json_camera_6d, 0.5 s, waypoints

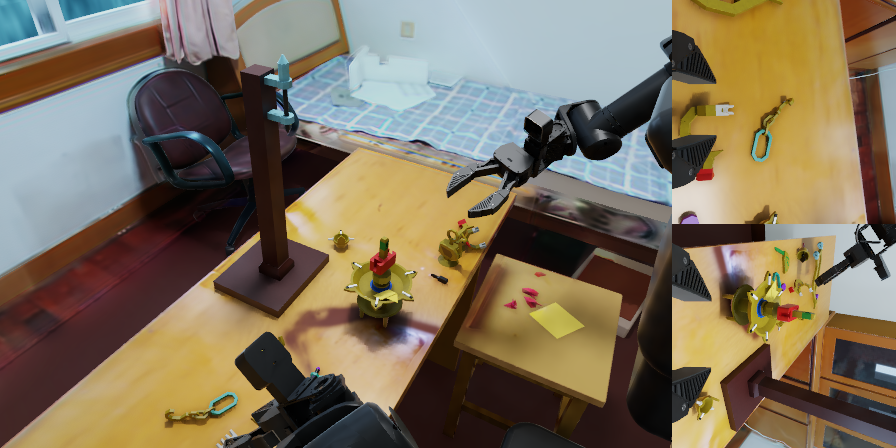R 263 -45 1041, -81 57 -13, -54 -65 54, 63. L -127 300 702, -56 44 70, 57 -41 71, 49. Camera 760, 0 -79 -61
{"right": {"position": [0.263, -0.045, 1.041], "rotation": [-0.222, -0.506, -0.833, -0.536, -0.651, 0.538], "gripper": 0.063}, "left": {"position": [-0.127, 0.300, 0.702], "rotation": [-0.603, -0.798, 0.018, 0.566, -0.412, 0.715], "gripper": 0.049}}

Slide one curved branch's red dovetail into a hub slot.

{"right": {"position": [0.263, -0.045, 1.041], "rotation": [-0.223, -0.504, -0.834, -0.536, -0.651, 0.537], "gripper": 0.063}, "left": {"position": [-0.149, 0.322, 0.733], "rotation": [-0.604, -0.797, 0.025, 0.567, -0.407, 0.716], "gripper": 0.029}}
